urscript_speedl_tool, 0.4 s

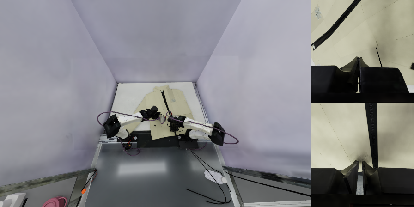R 162 901 218, -12 99 9, 99 12 -2, 7. L 26 851 366, 64 71 27, -19 50 -85, 0. Camera 959, -1 86 51, 100 1 0

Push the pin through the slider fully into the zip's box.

speedl(in_tool([0.022, -0.009, 0.015, -0.01, 0.00, 0.00]), a=5) # right
rq_move(255) # right
speedl(in_tool([-0.106, 0.017, -0.054, 0.00, -0.27, -0.46]), a=5) # left
rq_move(255) # left
